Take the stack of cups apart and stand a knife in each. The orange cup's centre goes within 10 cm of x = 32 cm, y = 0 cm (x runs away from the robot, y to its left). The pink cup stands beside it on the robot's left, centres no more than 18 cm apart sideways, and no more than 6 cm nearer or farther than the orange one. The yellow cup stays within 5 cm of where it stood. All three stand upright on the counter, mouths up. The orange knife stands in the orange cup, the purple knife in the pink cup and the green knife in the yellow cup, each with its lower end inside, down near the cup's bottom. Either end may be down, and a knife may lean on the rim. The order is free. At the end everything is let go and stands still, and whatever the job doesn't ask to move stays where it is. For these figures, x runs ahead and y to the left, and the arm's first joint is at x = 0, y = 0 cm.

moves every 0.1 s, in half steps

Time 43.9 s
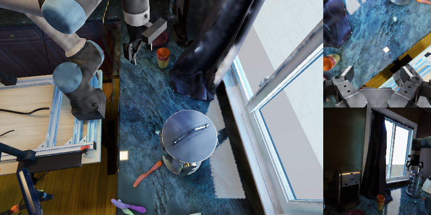C563 R480628370498600501440499420085

R509506505
R533522523500496500500
R567548553500494500500
R592578590500490500500
R603606629499488498500
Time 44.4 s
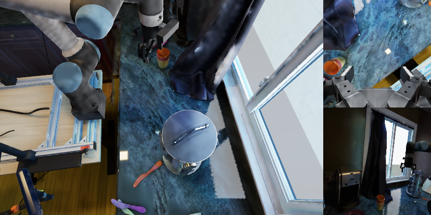C563 R493637381498600500444499417085

R595630667499486498500
R572650695500486500500
R540660708500486500500
R506658704500486500500
R480644682500488500500
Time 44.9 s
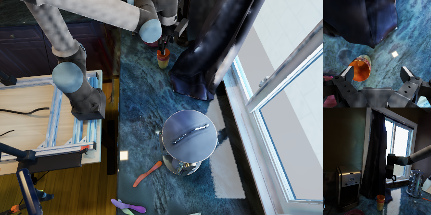C563 R505670424500600500453500412085

R467618644499490503500
R469578590
R481538538
R492512507
R497504499
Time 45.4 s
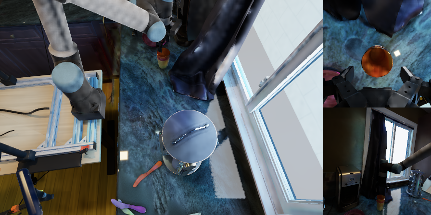C563 R501682440500600500456500410085

R497504499
R497504499
R497504499
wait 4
R498512501
R498524501
R498534501
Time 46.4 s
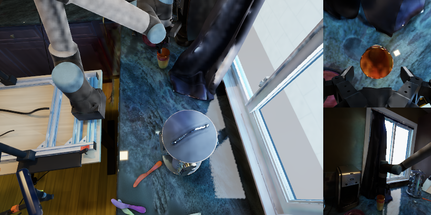C563 R501685440499600500456499410085

R500534500
R500528500
R501528502
R501528502
R501532502
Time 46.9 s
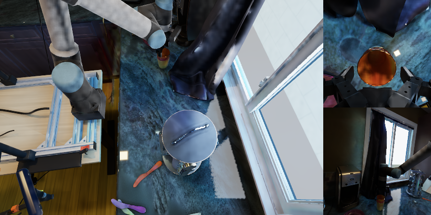C563 R501692440499600500456499410085

R498532501
R498528501
R500516500
R501504502
R501500502501500497460
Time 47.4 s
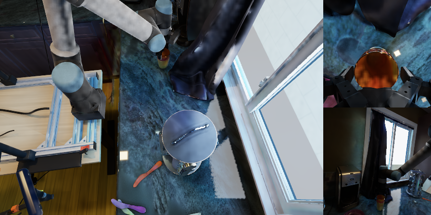C563 R500697440499600500456499410085

R501500502501500497460
R502498499500500500460
R503498501500500500468
R502498499500500500468
R501500502501500497468
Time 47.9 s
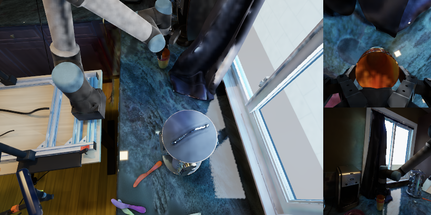C563 R500697440500600500456500410074

hold
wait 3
R500498500
hold
R500488500
R500476500
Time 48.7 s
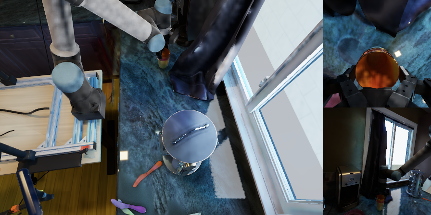C563 R500696440500600500456500410074

R502448499
R502430499
R502408499
R502400499
R493410473
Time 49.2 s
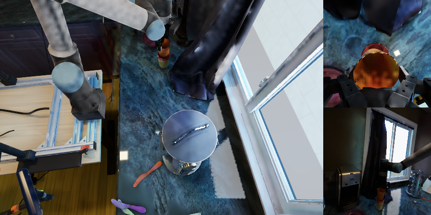C563 R500678440500600500456500410074

R486428443
R477444421
R477444421
R484466450
R494484479
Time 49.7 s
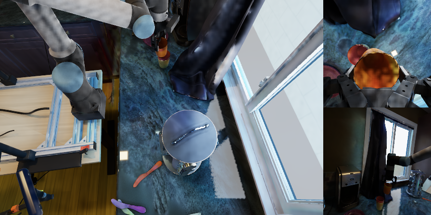C563 R496666426500600500456500410074

hold
hold
R502510484
R508534441
R508566380
R497590331
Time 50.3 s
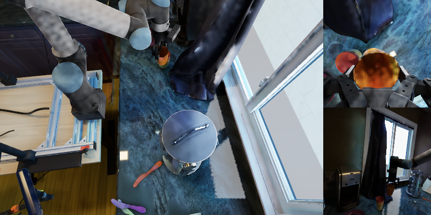C563 R497674412500600500456500410074

R474604306
R448606305
R427600323
R417586357
R422564398
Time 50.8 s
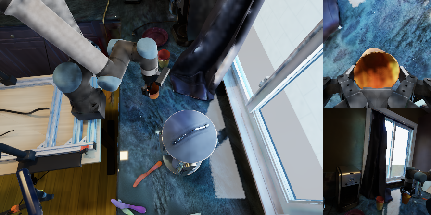C563 R485695376500600500456500410074

R446540440
R474516474
R495504493
hold
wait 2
R502512499
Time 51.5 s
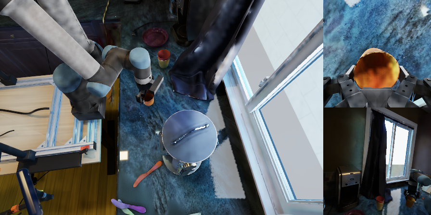C563 R478700368500600500456500410074

R500524500
R500534500
R498526501
R500514500
hold
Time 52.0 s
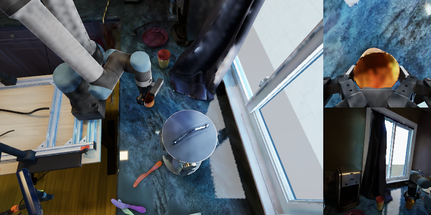C563 R478704368500600500456500410074

R500502500501500502514
R498500501501500502511
R500500500500500500511
R500500500500500500505
R500490500
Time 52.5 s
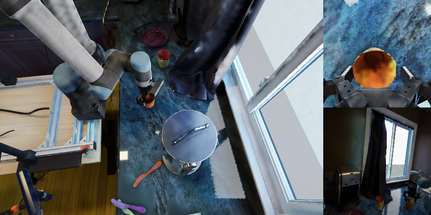C563 R478704368500600500456500410085

R498478501
R500454500
R502440499
R504430499
R502432499
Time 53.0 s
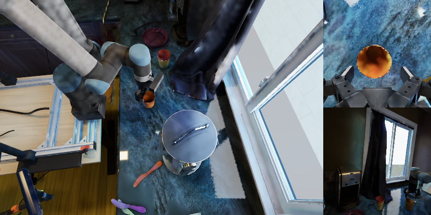C563 R478694368499600500456500410085

R511436528
R519440557
R528444579
R525444578
R518462551
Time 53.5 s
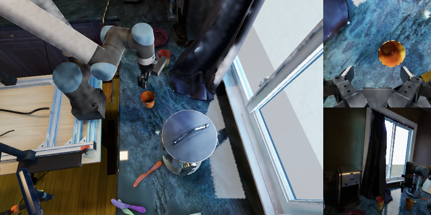C563 R482681381499600500456500410085

R506482521
hold
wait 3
R509498512
R532498543
R560500590
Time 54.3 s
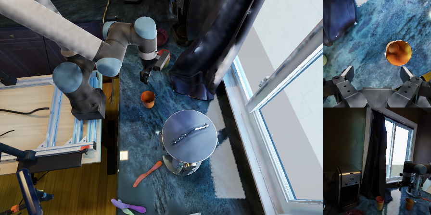C563 R484679385499600500456500410085

R580506640
R582518683
R567532710
R543542714
R519542686
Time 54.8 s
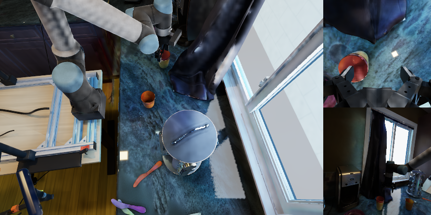C563 R500685429499600500456500410085

R504532628
R500516558
R500506515
hold
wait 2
R501512502
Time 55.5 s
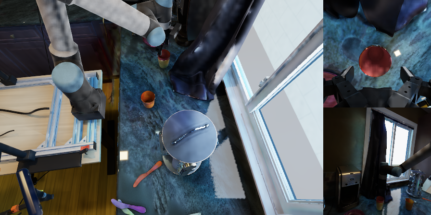C563 R500688440499600500456500410085

R503524503
R503534503
R501536504
R500536504
R499532503
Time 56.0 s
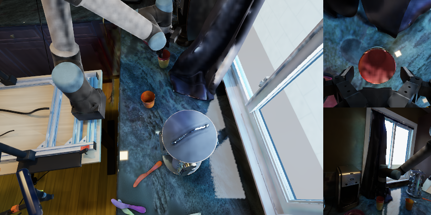C563 R501695441500600500456500410085

R498532501
R497532499
R498536501
R498524501
R497512499
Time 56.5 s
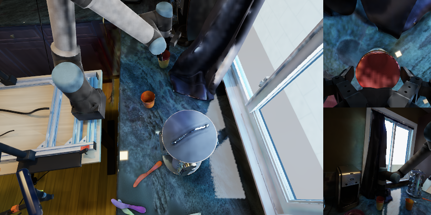C563 R502701441500600500456500410085

R497502499500500500460
R497502499500500500460
R497502499500500500461
R497502499498500501468
R497500499498500501468
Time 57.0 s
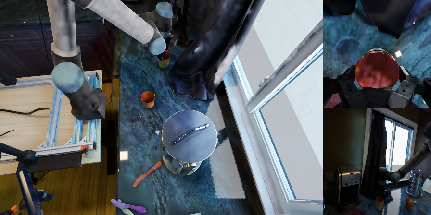C563 R501701441500600500456500410074

R497500499500500500468
hold
hold
hold
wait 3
R500488500
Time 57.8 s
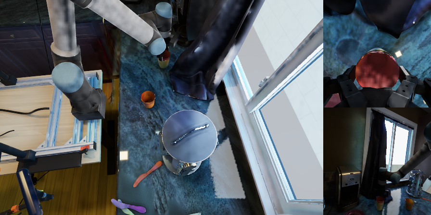C563 R501701441500600500456500410074

R500476500
R500448500
R503428501
R503406501
R503398501
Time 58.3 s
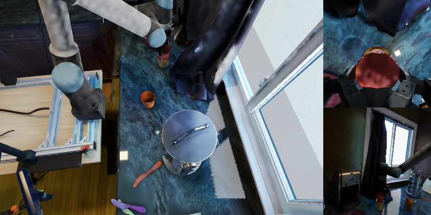C563 R501688441499600500456500410074

R488408475
R474424450
R476458456
R491480482
hold
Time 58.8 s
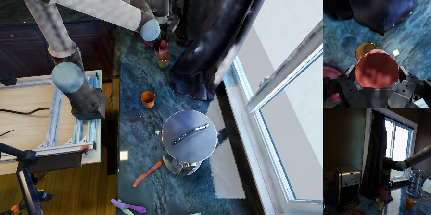C563 R497676435500600500456500410074

hold
R497510482
R482540434
R457578377
R428602341
R404602342
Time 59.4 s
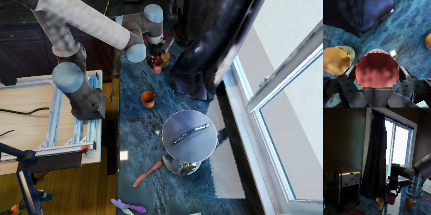C563 R488691413499600500456500410074

R401584372
R425554420
R464524465
R493504492
R504498499
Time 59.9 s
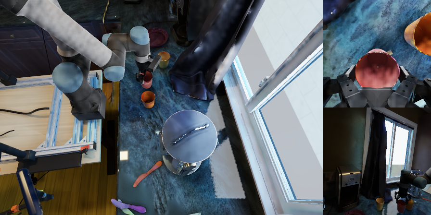C563 R476700399500600500456500410074

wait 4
R502510499
R500522500
R500532500
R498526501
R498516501
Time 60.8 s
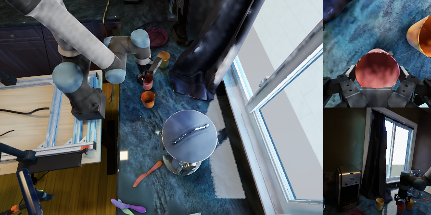C563 R476704399500600500456500410074

R497506499
R497502499498500501514
R497502499498500501510
R498502501500500500510
hold
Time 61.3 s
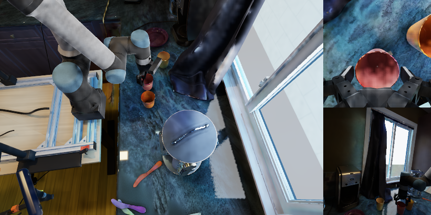C563 R476705399500600500456500410084

R498488501
R497476499
R500454500
R502444499
R503432501500500500460
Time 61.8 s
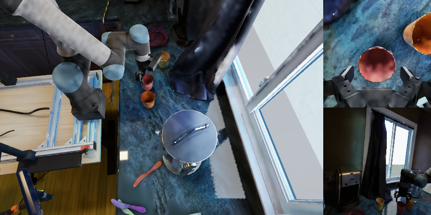C563 R476698399500600500456500410084

R502432499500500500460
R503456501500500500460
R502480499500500500467
R501498502500500500482
R502498499500500500493
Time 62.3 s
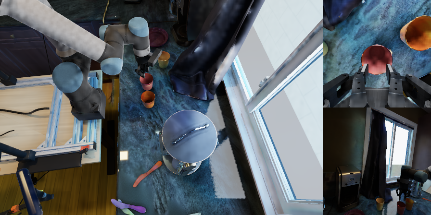C563 R476690399499600500456500410034

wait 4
R503500497500504500500
R510500483500512500500
R519500462502524499500
R529500437503538501500
R533502416505550502500
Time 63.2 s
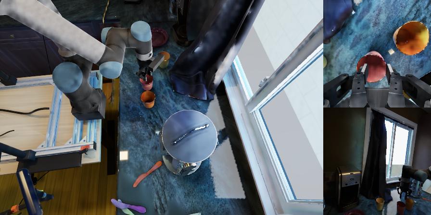C563 R480690391499600501442501419034

R536502395505560502500
R533502379505570502500
R527502364505576502500
R518502353508582503500
R507502344509586501500
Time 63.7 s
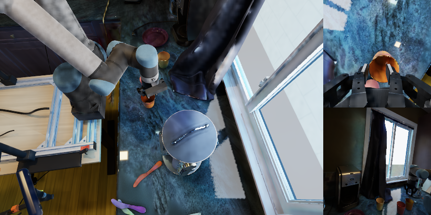C563 R486690362500600506407502463034

R494502339509588501500
R478502338509588501500
R466502341509588501500
R455502350509586501500
R446502360509582501500
